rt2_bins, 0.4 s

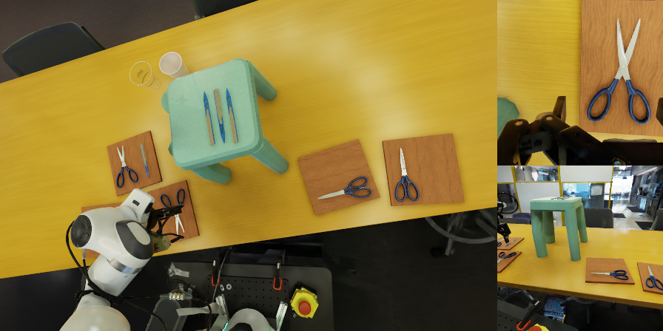R 383 266 120, 5 -6 -100, -30 95 -8, 84. Camera 452 -196 965, 11 22 -97, 3 -98 -22

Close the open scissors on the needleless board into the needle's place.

0 127 129 87 128 129 129 0
